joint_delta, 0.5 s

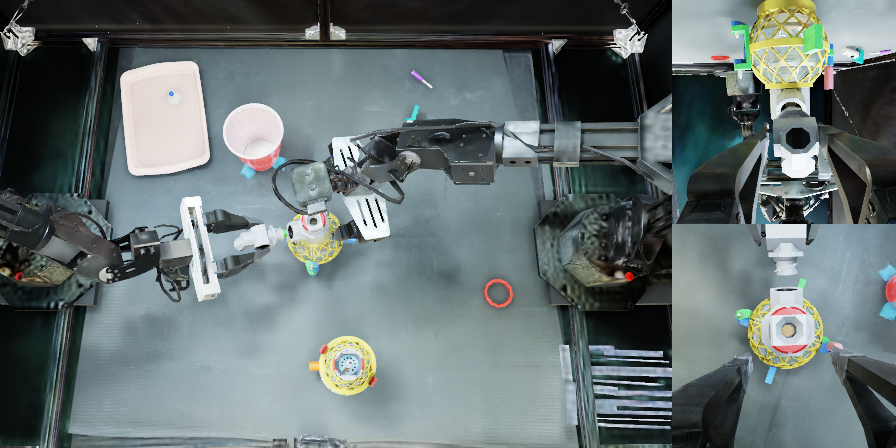R joints -10 4 16 17 43 -35, 28 -11 147, -14 48 -87, 96 28 0, 59. L joints -19 -6 64 -51 -43 -153, -2 95 128, 25 -89 -39, 96 28 -2, 31. Camera -207 -15 934, 27 -1 -96, 0 -100 1

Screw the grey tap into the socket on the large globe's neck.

R500499500500500500501 L503508494508494496469
